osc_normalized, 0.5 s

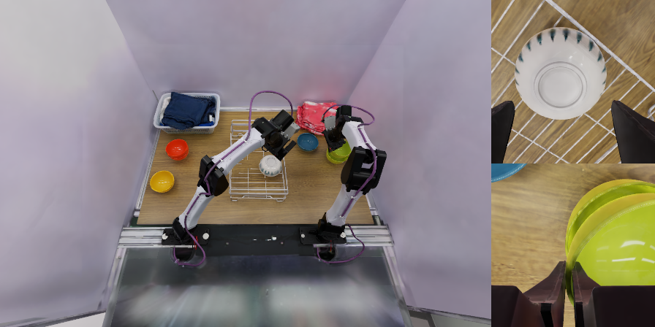R 404 -394 98, 30 -6 -95, 26 -96 14, 5. L 336 -101 172, 29 -40 -87, -76 -65 4, 75. Camera -165 49 952, 49 -1 -87, -1 -100 1

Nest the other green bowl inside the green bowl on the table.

[0.000, 0.000, -0.100, -0.004, 0.005, 0.002, 1.00, 0.000, -0.012, -0.102, 0.040, 0.014, -0.019, -0.74]
